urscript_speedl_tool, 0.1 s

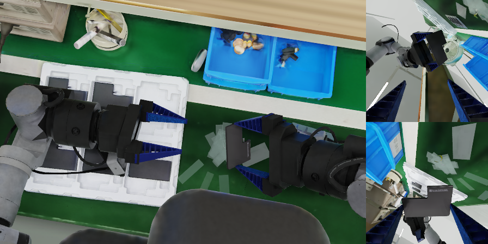R 111 1010 109, -68 67 32, 6 48 -88, 88. L -6 968 122, 99 0 -16, 13 62 77, 79. Camera 1137, 0 99 15, 100 0 0

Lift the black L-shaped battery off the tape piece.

speedl(in_tool([-0.080, -0.049, 0.005, 0.30, -0.60, -0.31]), a=5) # right
rq_move(67) # right
speedl(in_tool([0.000, 0.000, 0.000, 0.00, 0.00, 0.00]), a=5) # left
rq_move(57) # left
